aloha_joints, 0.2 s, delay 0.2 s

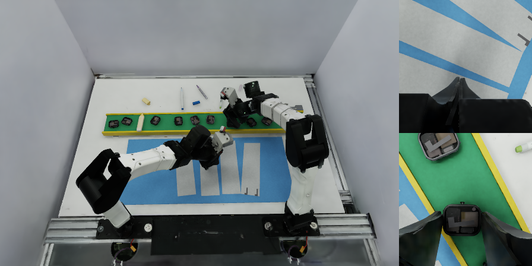R joints 15 117 85 -28 -28 -34, 443 -116 66, 31 58 -75, 86 -51 -4, 44. L joints -49 95 55 -4 19 5, 232 -42 89, 20 -72 -66, -91 -38 14, 0. Camera -162 26 962, 52 0 -86, -1 -100 -1
[-0.863, 1.653, 0.954, -0.061, 0.331, 0.093, 0.00, 0.265, 2.048, 1.490, -0.482, -0.494, -0.598, 0.49]

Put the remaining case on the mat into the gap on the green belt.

[-0.863, 1.653, 0.954, -0.061, 0.331, 0.093, 0.00, 0.278, 2.075, 1.494, -0.385, -0.478, -0.566, 0.42]
